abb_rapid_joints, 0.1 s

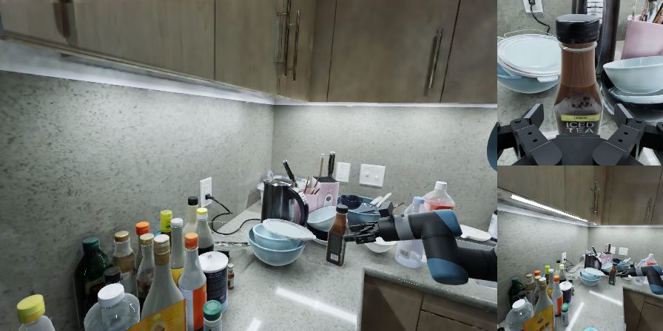R joints -225 -35 93 -189 -35 -44, 746 -277 123, 85 31 -43, 35 -94 0, 85. Camera 286 454 524, 82 -53 -21, -54 -84 3
MoveAbsJ [-225.5,-34.6,93.4,-189.3,-34.7,-43.8], vmax, fine, tool0;
g_MoveTo 84.6;

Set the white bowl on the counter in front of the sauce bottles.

MoveAbsJ [-227.2,-40.5,98.8,-185.9,-36.6,-48.4], vmax, fine, tool0;
g_MoveTo 85.0;
